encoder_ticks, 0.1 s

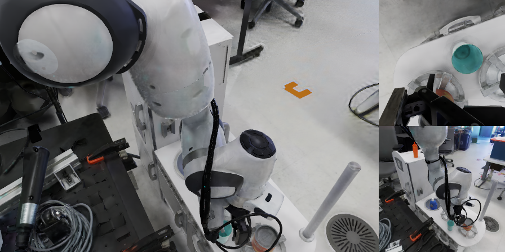R joints -3 58 -6 -109 16 164 -6, 545 -96 108, -4 1 -100, 26 97 0, 85. Camera 300 -343 868, 29 60 -74, 90 -43 0
2019,2705,1980,808,2226,3916,1982,85

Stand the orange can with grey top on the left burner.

2032,2692,1943,847,2267,3859,2087,85
